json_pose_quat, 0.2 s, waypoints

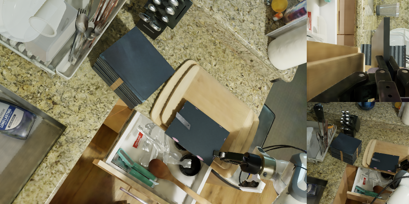R 446 -361 91, 22 95 -20, 9 19 98, 8. Camera 425 240 1000, 19 -35 -92, 3 -93 36
{"arm": {"position": [0.446, -0.361, 0.091], "rotation": [0.057, 0.105, 0.769, 0.628], "gripper": 0.008}}

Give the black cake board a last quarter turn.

{"arm": {"position": [0.443, -0.356, 0.078], "rotation": [0.020, 0.110, 0.789, 0.604], "gripper": 0.001}}
